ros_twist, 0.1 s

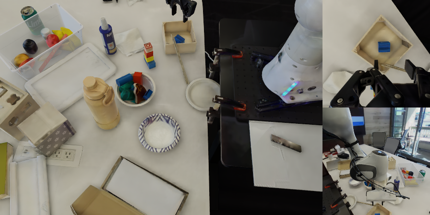R 351 -290 163, -5 2 -100, -77 63 5, 55. Camera 364 511 921, 3 -46 -89, -100 -8 0

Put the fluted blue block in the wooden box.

twist: {linear: {x: 0.007, y: 0.000, z: -0.002}, angular: {x: 0.00, y: 0.00, z: 0.00}}
gripper: {position: 0.055}
